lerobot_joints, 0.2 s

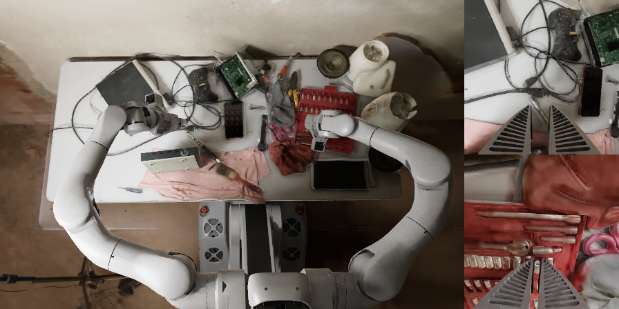R joints 33 -45 -132 -98 -31 15 45, 582 -227 32, 33 -5 -94, 13 99 0, 9. L joints -26 72 106 -90 -149 52 39, 548 293 123, 24 -26 -93, 18 -93 31, 28. Camera 96 97 1406, 26 0 -97, 0 -100 0
{"right_j1.pos": 33.0, "right_j2.pos": -45.3, "right_j3.pos": -132.4, "right_j4.pos": -97.9, "right_j5.pos": -31.4, "right_j6.pos": 15.0, "right_j7.pos": 45.0, "right_grip.pos": 8, "left_j1.pos": -25.9, "left_j2.pos": 71.7, "left_j3.pos": 106.4, "left_j4.pos": -90.2, "left_j5.pos": -149.1, "left_j6.pos": 51.7, "left_j7.pos": 39.1, "left_grip.pos": 23}

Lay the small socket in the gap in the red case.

{"right_j1.pos": 32.9, "right_j2.pos": -45.0, "right_j3.pos": -132.3, "right_j4.pos": -97.5, "right_j5.pos": -31.2, "right_j6.pos": 15.1, "right_j7.pos": 44.9, "right_grip.pos": 0, "left_j1.pos": -25.9, "left_j2.pos": 71.7, "left_j3.pos": 106.4, "left_j4.pos": -90.2, "left_j5.pos": -149.1, "left_j6.pos": 51.7, "left_j7.pos": 39.1, "left_grip.pos": 24}
